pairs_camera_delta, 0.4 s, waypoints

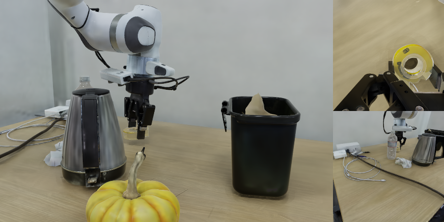R -86 63 982, -12 98 16, -53 -20 83, 53. Camera 304, 0 -98 -22

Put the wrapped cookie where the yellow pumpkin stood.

position x=-1 y=+14 z=+11 rotation rx=-1.1 ry=+2.0 rz=+0.2 grip=-40
